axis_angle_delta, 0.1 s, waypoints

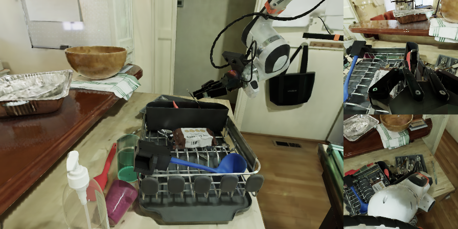R 588 -58 195, 74 57 -35, 57 -81 -11, 27. Camera 396 604 454, 36 -82 -45, -91 -42 4

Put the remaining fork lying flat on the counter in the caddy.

position: -0.7 -1.7 3.4; rotation: -0.61 -0.48 0.63 0.7; gripper: 4.2
